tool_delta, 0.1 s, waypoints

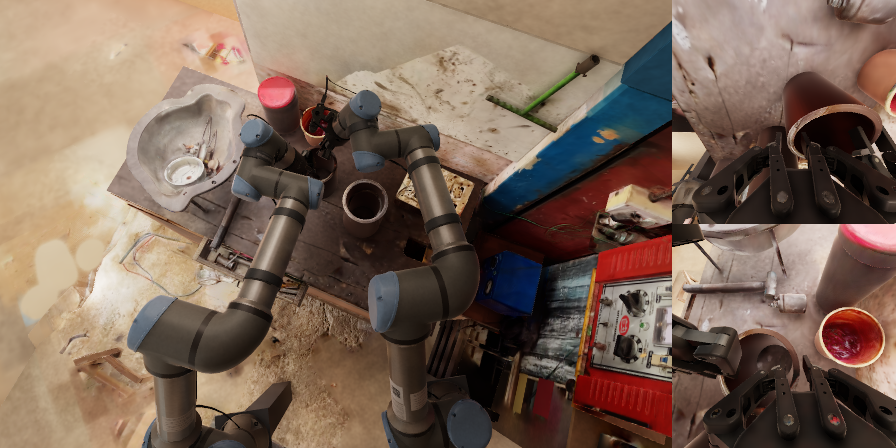R -48 1101 544, -41 91 6, 28 6 96, 29. L -72 1103 432, 41 91 -6, 28 -6 96, 33. Camera 1248, 0 97 26, 100 0 0

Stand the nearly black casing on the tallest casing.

R500500503500500500501 L499501503499501501501
